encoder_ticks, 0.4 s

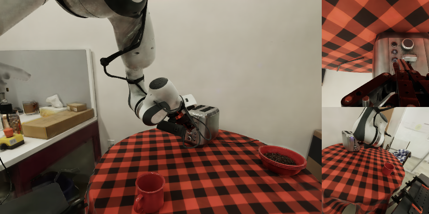R joints 8 46 7 -111 28 203 -23, 735 111 119, 67 4 -74, -6 100 0, 0. Camera 110 -308 424, 69 68 -25, 71 -71 0
2137,2577,2133,791,2368,4363,1790,0

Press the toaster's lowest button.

2125,2696,2141,874,2325,4406,1811,0
